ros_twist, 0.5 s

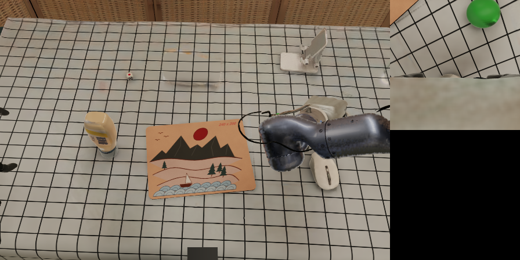R 434 -253 87, -4 12 -99, 90 -43 -9, 83, tips -19 82 132, -31 150 141, -36 80 97, -44 81 71, -62 81 66. L 343 412 179, 55 -36 -75, 83 16 54, 98, tips 4 71 140, 17 156 145, 22 76 85, 36 80 71, 53 80 66. Camera -23 2 845, 52 3 -85, 4 -100 -1

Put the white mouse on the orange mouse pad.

right_twist: {linear: {x: -0.051, y: -0.042, z: -0.004}, angular: {x: 0.10, y: 0.01, z: -0.68}}
right_gripper: {position: 0.096}
right_thumb: {thumb_x: -0.001, thumb_y: -0.005, thumb_z: 0.003}
right_index: {index_x: 0.001, index_y: 0.008, index_z: -0.001}
right_middle: {middle_x: 0.000, middle_y: 0.000, middle_z: 0.000}
right_ring: {ring_x: 0.000, ring_y: 0.000, ring_z: 0.000}
right_little: {little_x: 0.000, little_y: 0.000, little_z: 0.000}
left_twist: {linear: {x: 0.000, y: 0.000, z: 0.000}, angular: {x: 0.00, y: 0.00, z: 0.00}}
left_gripper: {position: 0.103}
left_thumb: {thumb_x: 0.000, thumb_y: 0.000, thumb_z: 0.000}
left_index: {index_x: 0.000, index_y: 0.000, index_z: 0.000}
left_middle: {middle_x: 0.000, middle_y: 0.000, middle_z: 0.000}
left_ring: {ring_x: 0.000, ring_y: 0.000, ring_z: 0.000}
left_little: {little_x: 0.000, little_y: 0.000, little_z: 0.000}
